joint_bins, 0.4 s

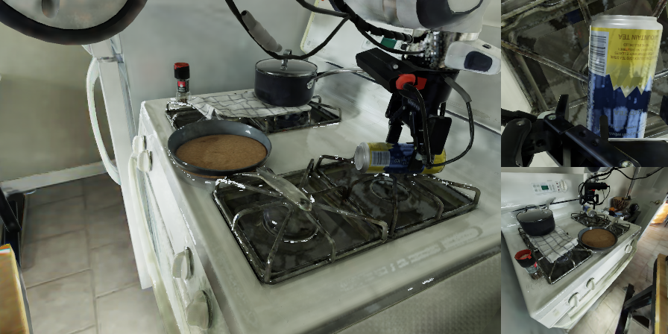R joints -22 45 18 -63 -13 107 29, 745 -139 69, 0 -1 -100, 56 83 0, 88. Camera 224 -365 350, 52 67 -54, 80 -59 4

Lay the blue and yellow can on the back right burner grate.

136 134 127 177 129 85 124 255
